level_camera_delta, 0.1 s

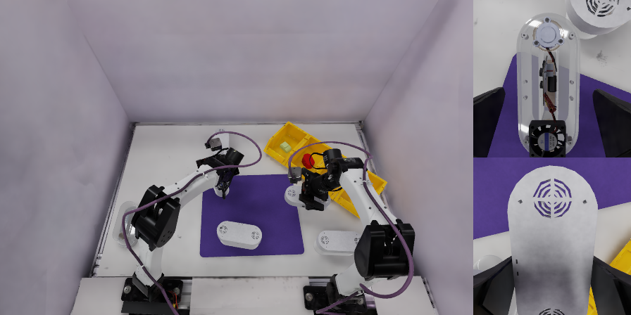R 250 859 384, -48 87 9, 21 2 98, 70. L -89 902 515, -27 72 64, 93 2 38, 93. Camera 989, -1 84 55, 100 1 0

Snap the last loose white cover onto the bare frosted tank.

R500500500500500500460 L500519506499500500501
